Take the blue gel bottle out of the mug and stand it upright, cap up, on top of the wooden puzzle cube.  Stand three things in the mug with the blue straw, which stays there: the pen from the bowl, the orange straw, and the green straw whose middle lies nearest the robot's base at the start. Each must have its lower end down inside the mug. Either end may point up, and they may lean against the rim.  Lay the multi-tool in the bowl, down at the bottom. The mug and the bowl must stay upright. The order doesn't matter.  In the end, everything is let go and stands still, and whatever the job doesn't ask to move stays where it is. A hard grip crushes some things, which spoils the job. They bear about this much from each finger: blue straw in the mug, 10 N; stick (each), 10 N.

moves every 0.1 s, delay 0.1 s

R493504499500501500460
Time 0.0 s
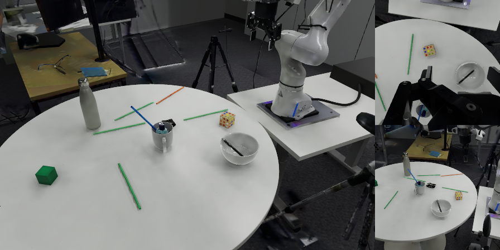C535 R571595506505599516555510417088e662538567

R487508497499503500460
R474515494499505501463
R463520492498508501473
R458522492498509501483
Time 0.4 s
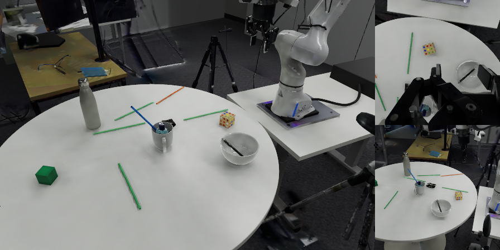C535 R567597505505599515553510416053e659536566

R454524492498510500493
R453524492499510501500
R452523491499510501500
R463515493499508501500
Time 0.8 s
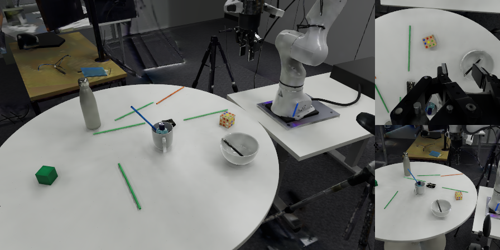C535 R555606502506599512546508412046e652533560

R462513493499508501500
R459513492499509502500
R454515491499510502500
R462512493499508502500
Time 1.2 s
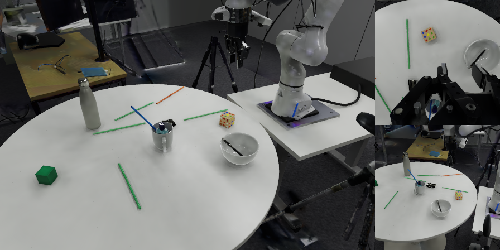C535 R546612500507599510539507408046e644530556

R460514492500508501500
R457515492500508502500
R452517491499509502500
R460513493500507502500
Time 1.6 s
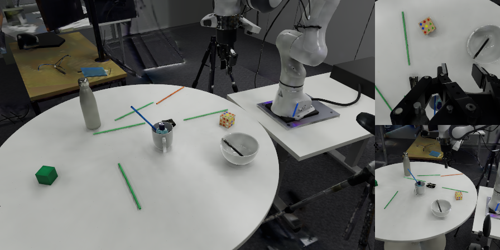C535 R537617498507599508533505406046e635529552

R459514494500508501500
R456515493500508502500
R452518492500509502500
R460514494500507502500
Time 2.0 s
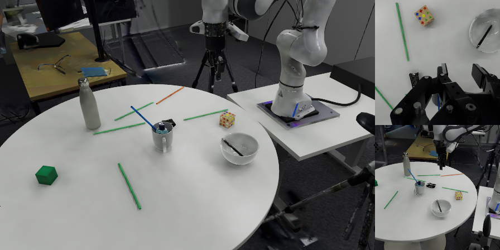C535 R527623496507600506526504404046e626529548

R458515494500508502500
R456516493500508503500
R451519492500509503500
R460514495501507502500
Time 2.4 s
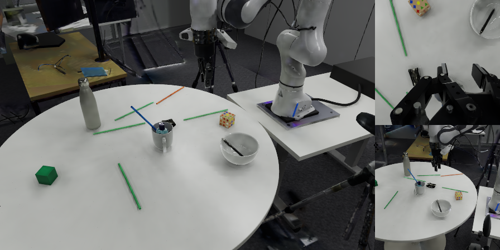C535 R517629493506600504520503402046e616530544

R458517495501508502500
R455518494501508503500
R451520493500509503500
R460515495500507502500
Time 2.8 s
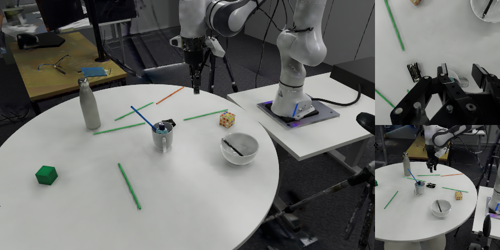C535 R508635491505600503513502401046e607532541

R458517494500507502500
R456519493500508503500
R452522492500509503500
R460517494501507503500
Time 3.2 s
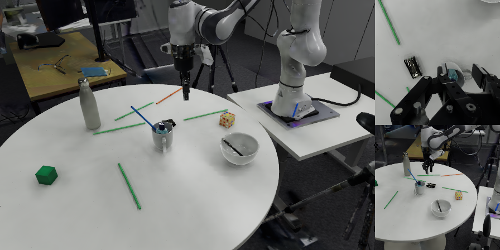C535 R498641489505600501506501400046e598535538

R459519494501507503500
R457521494501508503500
R455522494500509503500
R461519495500507503500
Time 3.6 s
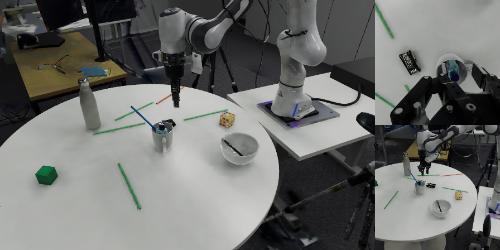C535 R489648487504600500499500400046e589540535

R465519496501506503500
R469516496501506502500
R472514496501506502500
R474512497501505503500
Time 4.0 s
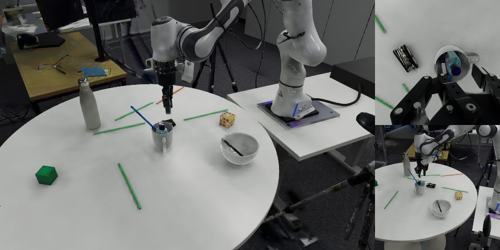C535 R483654486503600500494500400046e583544533

R477510498501504503500
R480507499501503503500
R483504500501503503500
R485504500501503502500
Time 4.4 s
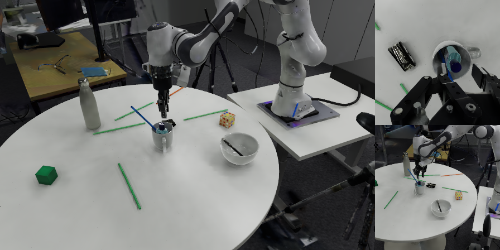C535 R479658485503600499491499400046e579547532

R487505500501503502500
R488506500501502502500
R488506501501502503500
R489503501501502503500
